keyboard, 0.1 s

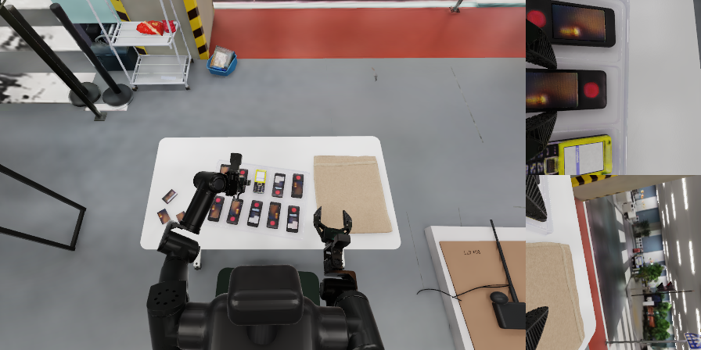R 280 1104 362, 13 12 98, 98 12 -14, 95. L -131 1217 525, 6 90 43, 99 0 -13, 52. Camera 1243, -1 91 42, 100 2 0

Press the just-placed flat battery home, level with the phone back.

L> r6 s1
